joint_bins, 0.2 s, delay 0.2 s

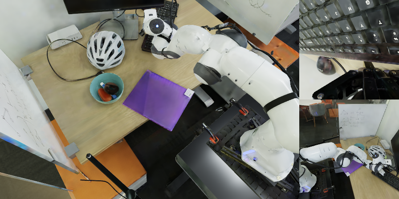R joints 6 86 -28 -51 -13 175 13, 889 -130 27, 63 -34 -69, -2 89 -45, 1. Camera 121 510 987, 34 -30 -89, -65 -76 1

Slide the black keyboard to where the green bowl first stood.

132 118 127 103 126 143 125 1
